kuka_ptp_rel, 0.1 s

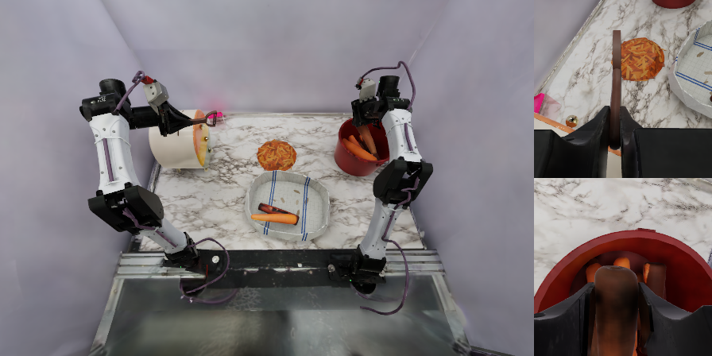R joints -3 126 128 -47 -11 -26, 568 -322 201, 69 15 -71, 37 -91 17, 39. L joints 24 96 110 -78 74 70, 360 297 359, 50 -83 -25, -87 -48 -12, 10. Camera -110 16 853, 49 3 -87, 7 -100 0

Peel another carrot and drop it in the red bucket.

R: PTP_REL {A1 -0.04, A2 0.11, A3 0.17, A4 -0.08, A5 -0.04, A6 -0.04}
R: GRIP(0.0)
L: PTP_REL {A1 -0.03, A2 -0.15, A3 -0.25, A4 0.33, A5 0.02, A6 -0.24}
L: GRIP(0.0)
